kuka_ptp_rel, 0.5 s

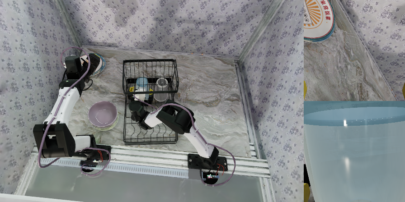R joints 64 133 67 61 66 7, 355 76 94, 100 -3 -4, -3 -100 -4, 89. L joints 7 69 53 -13 8 -55, 385 336 234, 87 -1 -49, 41 -52 75, 92. Camera -195 -22 947, 49 3 -87, 9 -100 1

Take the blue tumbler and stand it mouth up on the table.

R: PTP_REL {A1 0.05, A2 -0.26, A3 0.22, A4 -1.54, A5 0.36, A6 0.91}
R: GRIP(63.2)
L: PTP_REL {A1 -2.50, A2 -7.49, A3 -3.80, A4 3.29, A5 2.89, A6 8.33}
L: GRIP(93.0)
